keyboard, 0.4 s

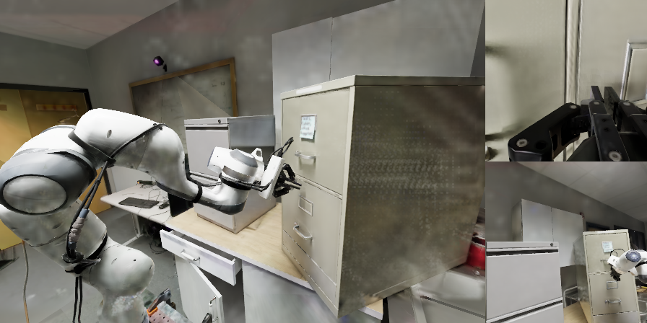R 191 270 698, 87 42 27, -40 91 -14, 11. Camera 690, -1 23 97, 100 5 0

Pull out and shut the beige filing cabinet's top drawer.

> a18 r66 s8 i2 l4 z29
